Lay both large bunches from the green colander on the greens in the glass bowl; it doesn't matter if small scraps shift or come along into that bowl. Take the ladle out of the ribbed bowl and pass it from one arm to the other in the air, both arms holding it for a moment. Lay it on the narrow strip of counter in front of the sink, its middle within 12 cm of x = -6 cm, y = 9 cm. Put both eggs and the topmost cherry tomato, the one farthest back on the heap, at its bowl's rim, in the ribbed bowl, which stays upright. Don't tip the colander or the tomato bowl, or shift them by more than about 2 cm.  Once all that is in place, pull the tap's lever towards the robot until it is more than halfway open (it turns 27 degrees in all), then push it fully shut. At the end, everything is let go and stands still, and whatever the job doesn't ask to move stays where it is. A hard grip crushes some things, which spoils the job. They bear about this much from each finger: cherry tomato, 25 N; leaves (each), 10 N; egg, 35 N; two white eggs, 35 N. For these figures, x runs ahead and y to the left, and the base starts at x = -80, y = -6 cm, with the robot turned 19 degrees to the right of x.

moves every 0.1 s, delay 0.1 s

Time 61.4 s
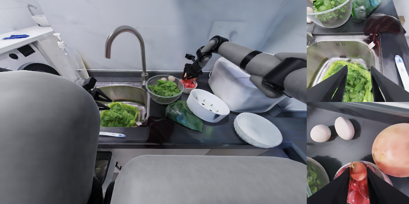C545 R551594395467589531593524528028e584534304 L453586331583555509504511401040e413514251

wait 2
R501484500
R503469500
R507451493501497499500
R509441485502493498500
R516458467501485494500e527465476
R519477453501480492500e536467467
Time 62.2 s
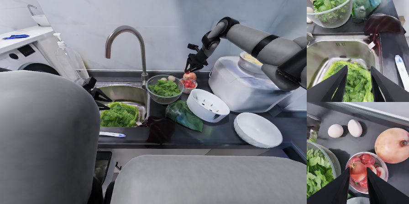C545 R551576389465589528590523537028e587526301 L453586331583555509504511401040e413514251

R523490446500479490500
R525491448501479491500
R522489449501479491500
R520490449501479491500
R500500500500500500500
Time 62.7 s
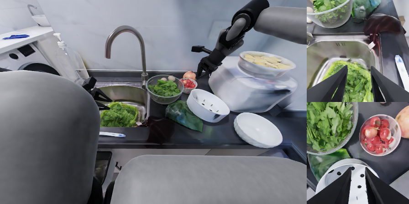C545 R558572362471595514570511571024e602514284 L453586331583555509504511401040e413514251

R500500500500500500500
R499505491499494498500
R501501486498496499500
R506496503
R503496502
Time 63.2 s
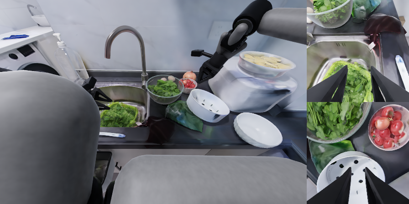C545 R557574358472595510566512574024e603512281 L453586331583555509504511401040e413514251

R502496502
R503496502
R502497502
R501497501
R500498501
